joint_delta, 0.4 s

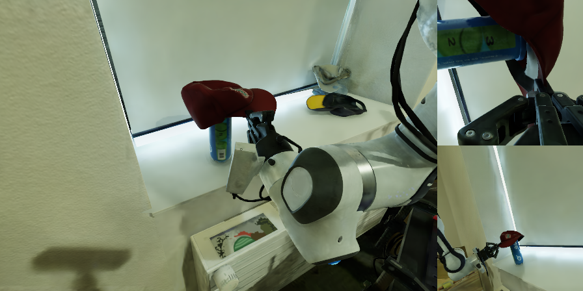R joints 64 36 -27 -136 -106 94 -93, 565 95 203, 83 -50 24, -24 6 97, 1. Camera 276 498 421, 60 -60 -53, -72 -70 -3

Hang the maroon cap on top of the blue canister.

R492515503507503500522499
